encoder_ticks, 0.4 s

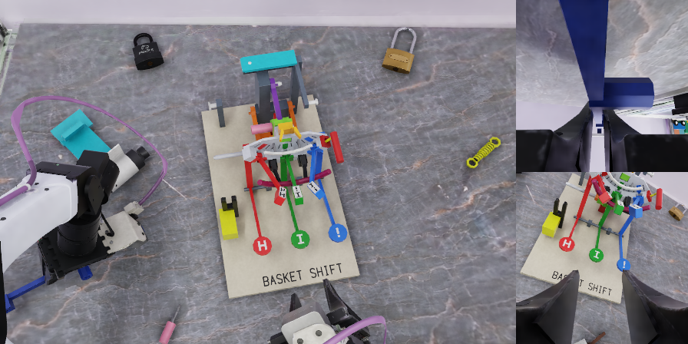R joints 95 64 40 -14 74 16, 137 -54 220, 94 31 -17, 35 -87 35, 41. L joints -8 99 52 -58 -17 50, 205 352 42, -20 32 -93, -87 -50 1, 8. Camera 5 6 868, 42 1 -91, 0 -100 -1
3130,2781,2503,1891,2894,2230,41,1954,3174,2645,1390,1854,2611,8

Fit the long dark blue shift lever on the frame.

3130,2781,2503,1891,2894,2230,41,1952,3167,2660,1374,1854,2609,0
